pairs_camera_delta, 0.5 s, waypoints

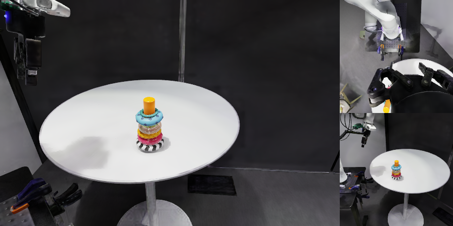R -355 -75 505, -16 96 23, -69 -27 67, 84. Camera 482, 0 -88 -48

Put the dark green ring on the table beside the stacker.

position x=+93 y=-1 z=+96 rotation rx=-22.1 ry=-34.5 rz=-15.2
